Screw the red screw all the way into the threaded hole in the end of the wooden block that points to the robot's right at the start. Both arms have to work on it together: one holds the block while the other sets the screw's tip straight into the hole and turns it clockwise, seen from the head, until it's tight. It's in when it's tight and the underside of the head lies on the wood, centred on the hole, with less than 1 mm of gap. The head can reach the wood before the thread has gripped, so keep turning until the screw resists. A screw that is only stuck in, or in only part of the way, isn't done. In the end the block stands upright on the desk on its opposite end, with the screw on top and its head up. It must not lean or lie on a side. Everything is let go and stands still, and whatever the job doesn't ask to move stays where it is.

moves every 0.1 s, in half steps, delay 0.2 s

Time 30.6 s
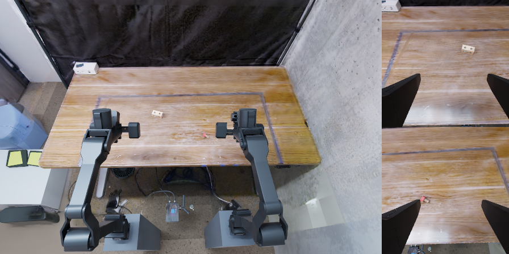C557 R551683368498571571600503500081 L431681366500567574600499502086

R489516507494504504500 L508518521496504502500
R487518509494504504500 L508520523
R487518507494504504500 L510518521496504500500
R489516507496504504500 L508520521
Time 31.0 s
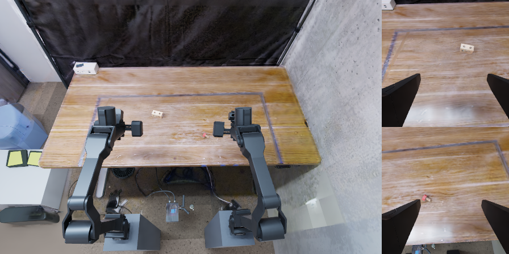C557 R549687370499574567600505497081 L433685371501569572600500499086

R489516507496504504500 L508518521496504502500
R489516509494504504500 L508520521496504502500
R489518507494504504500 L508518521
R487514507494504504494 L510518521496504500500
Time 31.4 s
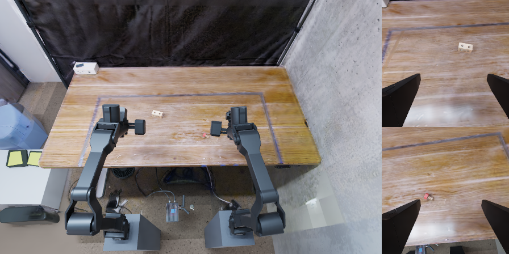C557 R547690371499576565600507494081 L435689374502570571600500497086

R489516507494506502494 L508518523
R487518507494506502500 L508520523496504502500
R487516507496506504500 L508518521
R489516509496504504500 L510516521498504502500
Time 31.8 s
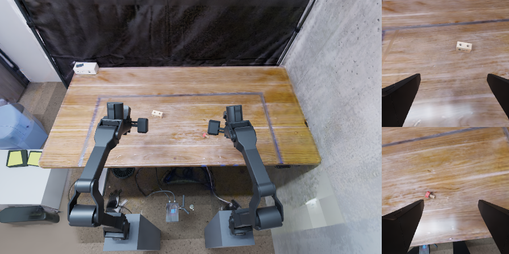C557 R544694372500580560599508490076 L436693379504572569600500495086

R489516509494504502500 L508518521496504500500
R487516507494504502500 L508518523
R487516507496506504500 L508518521498504500500
R489516509496506504500 L508518521496504502500
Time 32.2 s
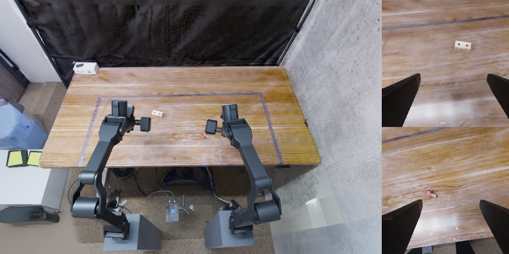C557 R542697374500582557599509487076 L438696383505574567600500492086

R487516509494506502500 L508518521
R487516507494506500500 L508520523496502500500
R487516507496504500500 L510520523496504500500
R487514509496504502500 L510518521
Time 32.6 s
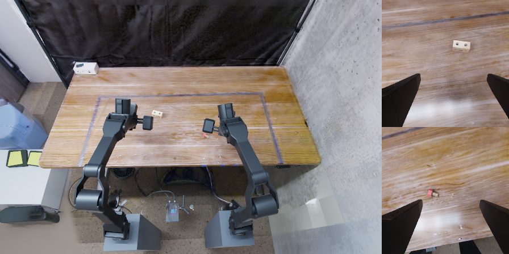C557 R540701375501584554598510483076 L440700387507575566599500490086

R487516509494506502500 L508516521498504502500
R489516509496506502500 L510518521496504502500
R489516507496506502500 L508518523
R489518507494506502493 L508520521496502500500
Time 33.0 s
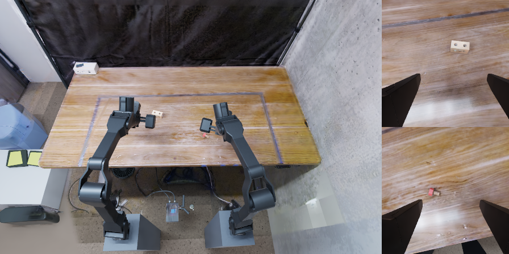C557 R538704377503586551597509479076 L442704391508577564599501488086

R487516509496506502493 L508520521496504500500
R487516509496506500500 L508518523
R489516507496506500500 L508518523496502502500
R487514507496506500500 L508518523
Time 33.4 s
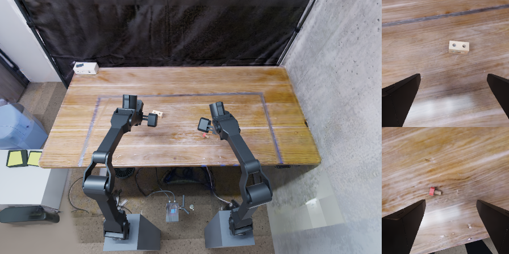C557 R536708378504588547596509475068 L444708395509578562599500486086

R487514509496504502500 L510518521498504502500
R487516509496506502500 L508520521498504500500
R487518507494506500500 L508518521496502500500
R487518507494506500500 L508518521496502500500
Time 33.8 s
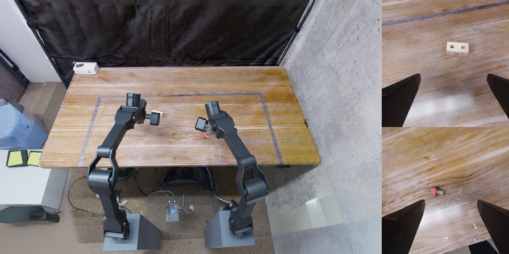C557 R534712380506590544595508471069 L446712400509580560599500484086

R487516507496506500500 L508516523
R487516507496506500500 L510520521496504502500
R489516507496506500500 L508520521
R487516507496506500500 L508518521496502502500
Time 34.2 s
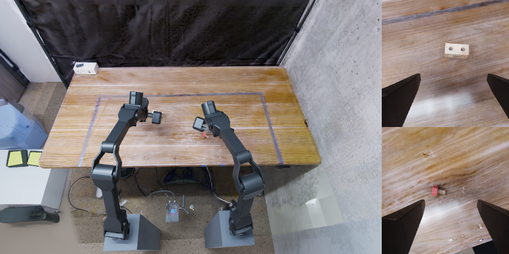C557 R531715381508591540594506467069 L447716404510581558598500482086

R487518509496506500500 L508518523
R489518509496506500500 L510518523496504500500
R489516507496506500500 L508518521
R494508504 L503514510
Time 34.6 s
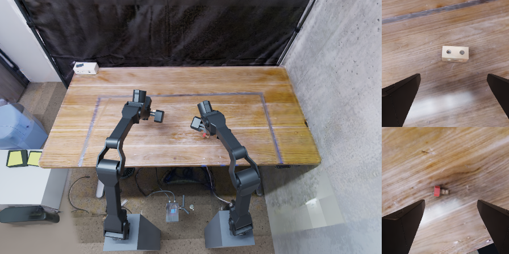C557 R529719382510592537593505463069 L450719408511582556598500480086

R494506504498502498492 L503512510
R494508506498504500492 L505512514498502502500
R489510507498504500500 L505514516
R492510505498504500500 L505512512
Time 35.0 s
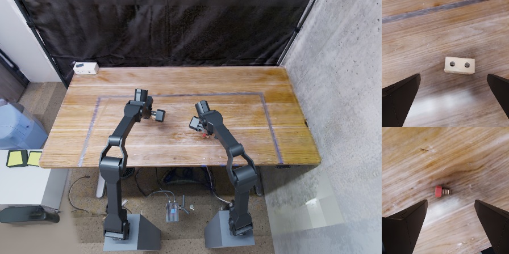C557 R528722383512593535592503460061 L451722411512583554598500479086

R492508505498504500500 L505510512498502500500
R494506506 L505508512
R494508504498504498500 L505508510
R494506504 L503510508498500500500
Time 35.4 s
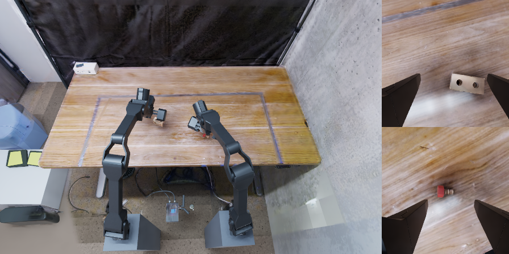C557 R526724384513594533591502458061 L452725413512584553598500478086

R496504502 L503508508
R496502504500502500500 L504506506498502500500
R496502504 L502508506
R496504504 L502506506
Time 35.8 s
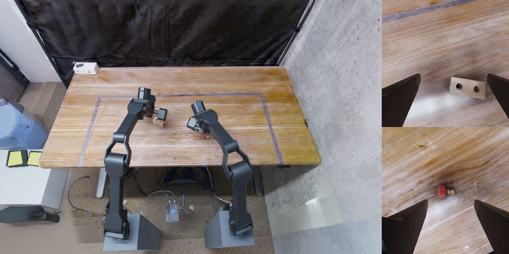C557 R526725385515594532590501456061 L453726415512584552597500477086

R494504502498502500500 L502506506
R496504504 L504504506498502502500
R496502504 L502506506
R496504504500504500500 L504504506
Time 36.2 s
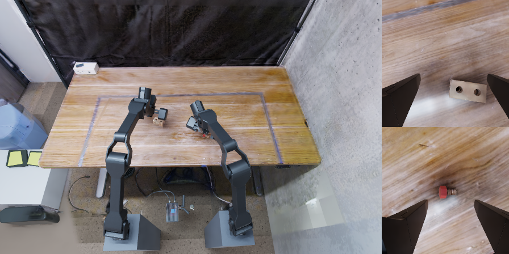C557 R525727385515594531589500455061 L453727416512585552597500477086

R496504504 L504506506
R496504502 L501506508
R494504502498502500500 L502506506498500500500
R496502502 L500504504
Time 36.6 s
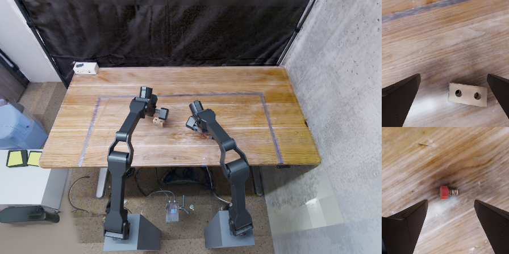C557 R524728386516594530588500453061 L454728418513585551597500476086

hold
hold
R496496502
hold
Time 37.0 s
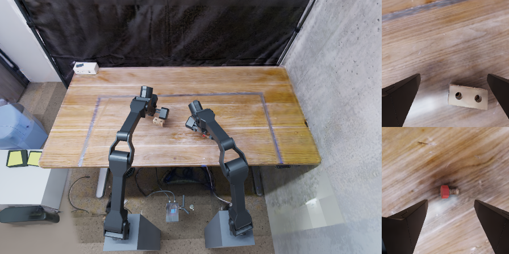C557 R524728386517594528588499453061 L454729418513586550597500476086

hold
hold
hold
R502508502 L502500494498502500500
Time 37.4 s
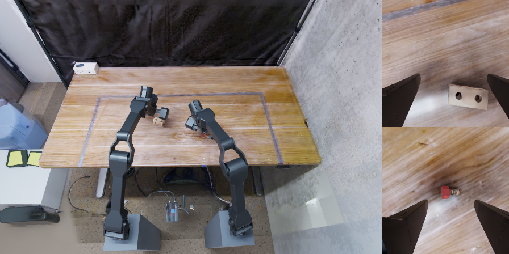C557 R524728386516594529588499453061 L454729418513586550597500476086

R502518502500498500500 L505498488496506502500
R506524504 L506498480492508503500
R506526504 L504494476492508503500
R504522504 L508494477494506502500
R502520504502498500500 L506494480494506502500
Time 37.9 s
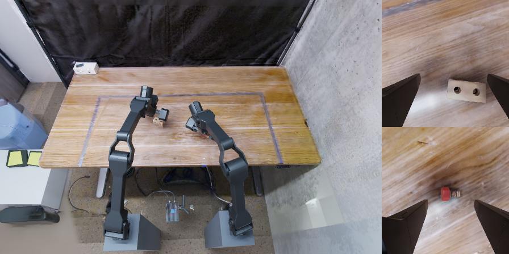C557 R524731387516594529588499453061 L455729416513588546596500472086

R502518504 L505494482494506502500
R502518502 L503494486494506502500
R502516504 L503498486496504502500
R504514504 L503496488496504502500
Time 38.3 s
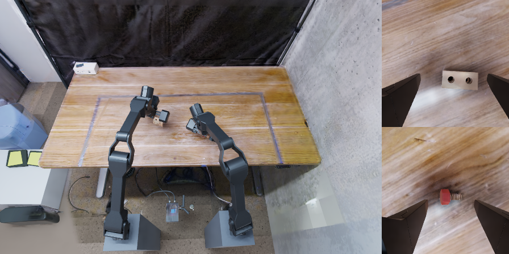C557 R525735388516594530589500454061 L456728411514590541595500468086

R502512502 L503498488
R500510502 L503496490496504500500
R500510502 L503500490
R502510500 L501496492498504502500
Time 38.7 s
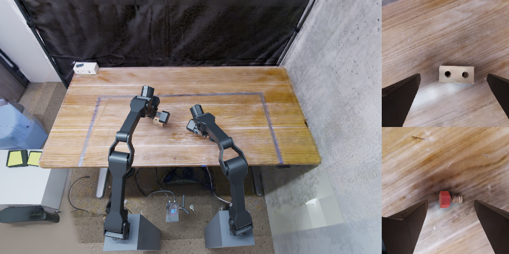C557 R525737388516594530589500454061 L456727410514591539594500466086

R502510500498498500494 L503500492
R500510500500498500494 L502496494498502502500
R502510502 L500498494
R502510502 L500498496498502500500
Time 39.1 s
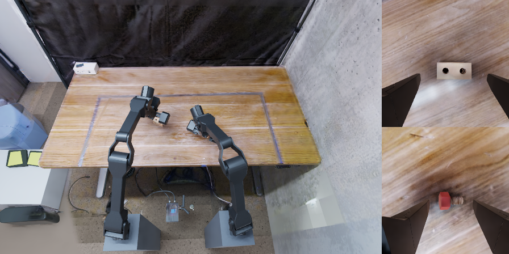C557 R526739388516594530589500454055 L457727408515592537593500464086

R502508502 L500498494
R502510502 L502494494498502500500
R500510502
R500508502
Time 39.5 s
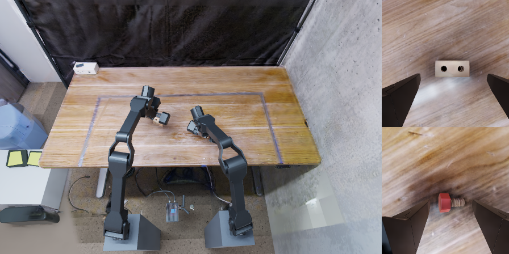C557 R526741389516594530589500454056 L457727407515592536593499463086

R500508500
R500504498498500500470
R500500500500500500470
R500500500500500500484
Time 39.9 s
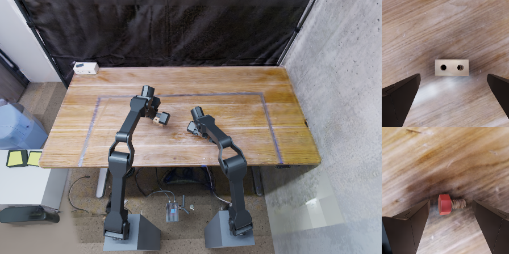C557 R526742389516594530589500454049 L457726407515592535593499463086

R500500500500500500495
R500500500500500500495
R500500500500500500495
R502500500500500500505
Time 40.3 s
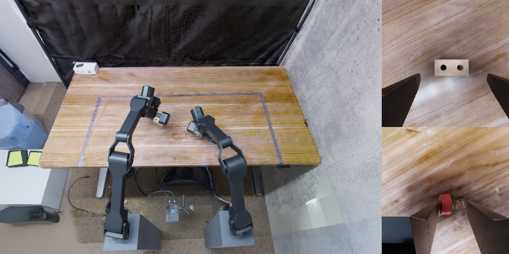C557 R526743389516594530589500454032 L457726407515592535593499463086

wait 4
R500494500498496500500 L500506502
R500486500496492498500 L502508504
R500482500492478497500 L502520506
R500480500490468497500 L502530506
R498482500486450495500 L501536508
R498484500482440495500 L501540508502500500500
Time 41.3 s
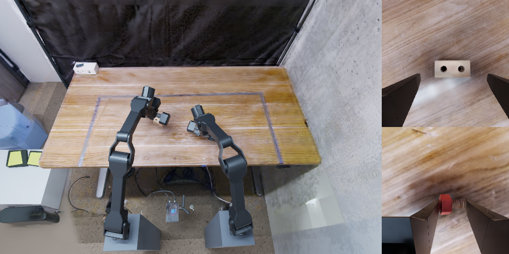C557 R526740389514595528593497464032 L457729407515592535593499463086

R498494500480430494500 L503534508
R498500500482428497500 L504534506
R498502500484428499500 L502524506
R498502500486426501500 L502524504
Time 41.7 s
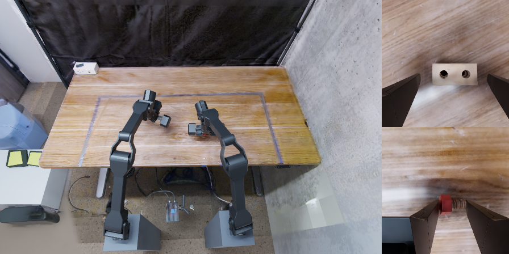C557 R526738389505598520600493506032 L458736409515592536593499463086

R500500502490426503500 L504518504
R498500502492424503500 L502518504
R496500500496426506500 L502512504
R498502500497426508500 L500510502
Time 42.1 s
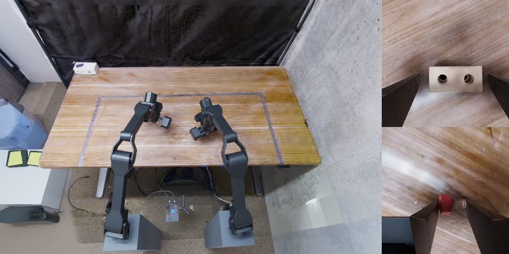C557 R526738389494599511584499554032 L458740410515592536593499462086

R498502500499426512500
R498500500501428512500
R498500500505430514500
R498502500507430515500
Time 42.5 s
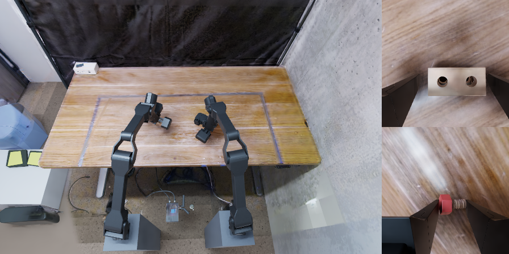C557 R526738390483598503546506588032 L458741410515592536593499462086

R498508502507438515500
R498512502507446513500
R500516502505462510500
R498520500505474508500
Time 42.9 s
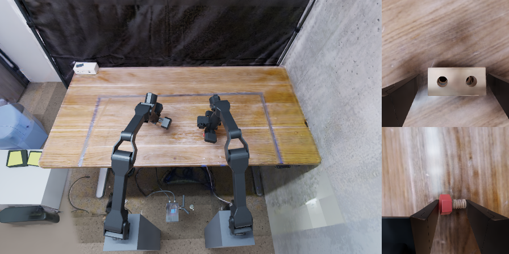C557 R526739390471596496502505600032 L458742410515592536593499462086

R498518500504486504500
R498516500502492502500
R500506502 L498500502500500500464
R500504500 L502500500500500500464
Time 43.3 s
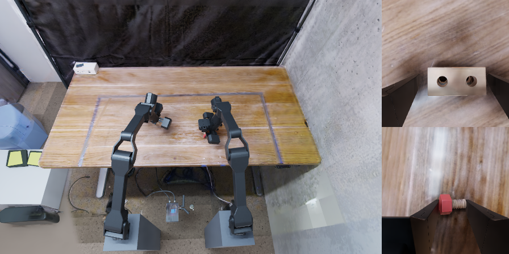C557 R525742390467594494486501599032 L458742410515592536593499462086

L500498502500500500477
L500498500500500500493
L500500500500500500493
L500498500500500500493
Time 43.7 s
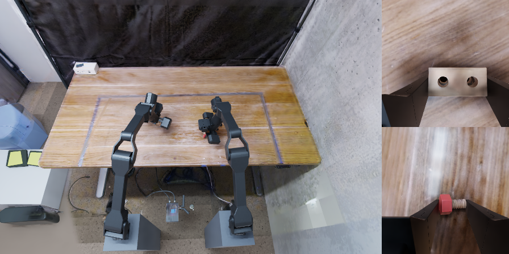C557 R525743390467594494485501599032 L458742410515592536593499462057

L500500500
hold
hold
hold
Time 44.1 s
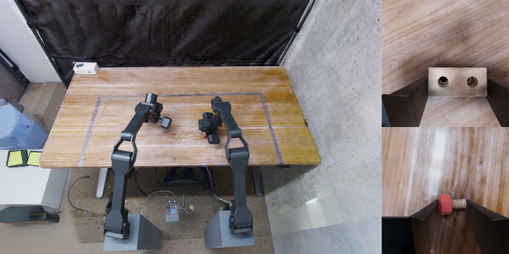C557 R525743390467594494485501599032 L458742410515592536593499462057

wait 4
L500494498
L500488496500498500490
L499480482498488500490
L500478468498480500504
L502480444496464500500
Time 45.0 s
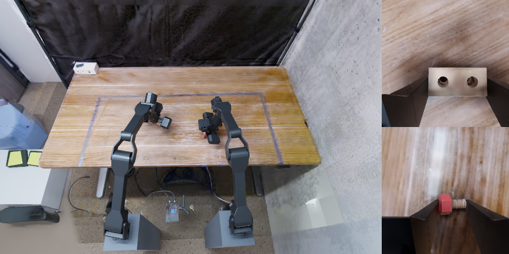C557 R525743390467594494485501599032 L458740409515592536593499464057

L502488426496454500500
L501496410498444498490
L501500404500440498490
L501510414502448498490
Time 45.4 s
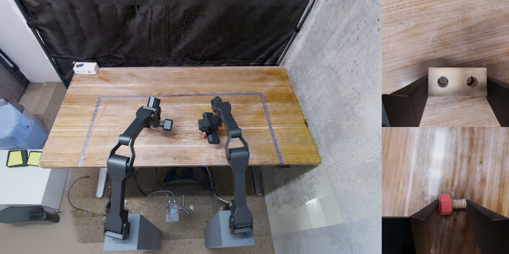C557 R525743390467594494485501599032 L459737397505593536599499489057

L501514430504456500504
L500520454502472500500
L500522472502484500500
L501514488502494500490
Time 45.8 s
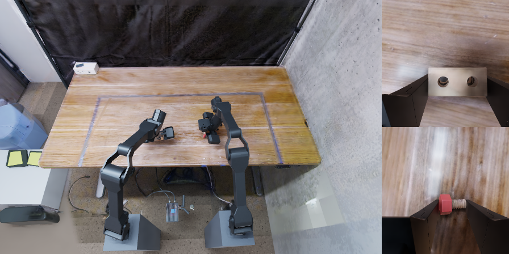C557 R525743390467594494485501599032 L459738381492593537597499523057

L500512494
L502506498
L502500500500500500504
L500502500
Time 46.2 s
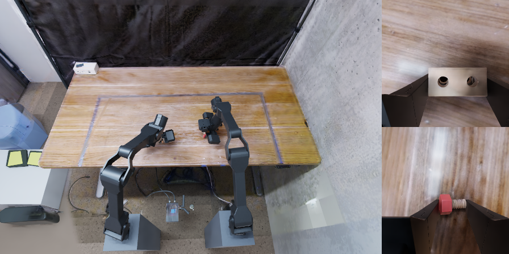C557 R525743390467594494485501599032 L459741379490592537596499528057

hold
L500500500500500500490
hold
hold
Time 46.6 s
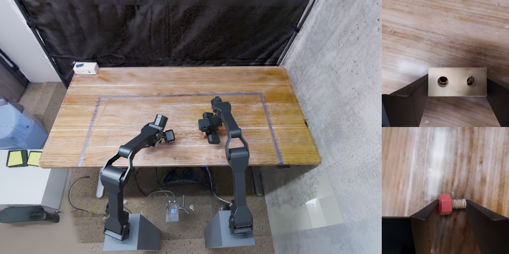C557 R525743390467594494485501599032 L459741379490593537596499528057

R500500500498500500525 L500500500500500500526
R500500500498500500524 L500500500500500500526
R500502498500500500515 L500500502500500500518
hold
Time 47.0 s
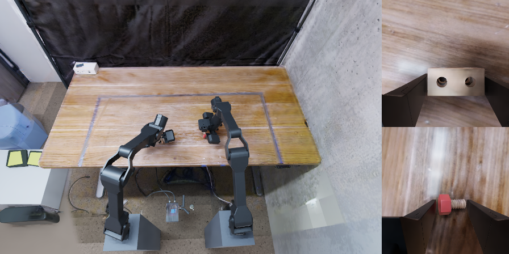C557 R525743390467594493485502599049 L459741379490593537596499528074

hold
hold
hold
R500492502 L500494500
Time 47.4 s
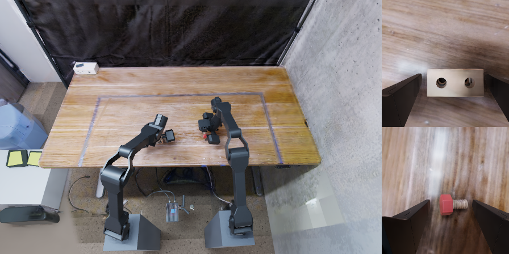C557 R525743390467594494485501599056 L459741379490592537596499528082

R500486500502502498500 L500488498
R500476500504510498500 L500476500500504502500
R500468500508514499500 L500464500498508504500
R502472498516528497500 L498460500493518508500
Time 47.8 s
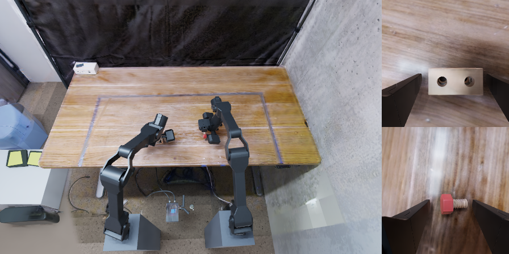C557 R525741390468594495486501599056 L459739379490593536596500528082

R502476496522538496500 L498464500489528511500
R498486494528550500500 L498478500483544517494
R500490494532556504500 L496490500478554520494
R500494494535560513500 L496496498476562520495
